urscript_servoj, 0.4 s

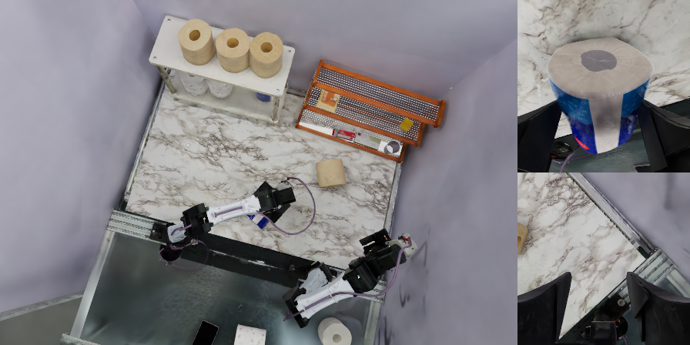R joints -44 58 83 -71 0 0, 162 -456 299, 50 -48 -72, -69 -72 0, 69. L joints -58 121 104 -67 -3 -30, 207 -41 82, 11 -6 -99, -48 -88 0, 89. Camera 98 -43 1522, 17 4 -98, 25 -97 0
servoj([-0.7696, 1.0114, 1.4543, -1.2425, -0.0031, 0.0020]) # right
rq_move(60) # right
servoj([-1.0184, 2.1072, 1.8123, -1.1663, -0.0577, -0.5194]) # left
rq_move(2) # left

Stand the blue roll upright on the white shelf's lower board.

rq_move(63) # right
servoj([-1.0212, 2.1257, 1.9477, -1.2907, -0.0667, -0.5121]) # left
rq_move(57) # left
